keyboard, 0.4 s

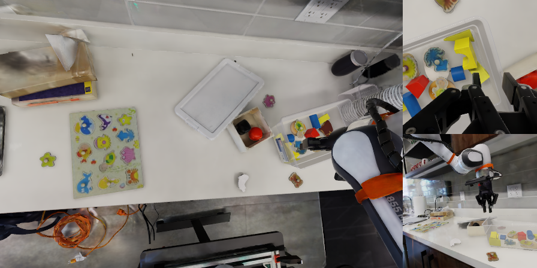R 441 523 57, 1 100 -2, -100 2 5, 31. Camera 700, 16 97 17, 99 -17 0

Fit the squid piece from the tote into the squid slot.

> d59 f55 w7 k1 e3 x1
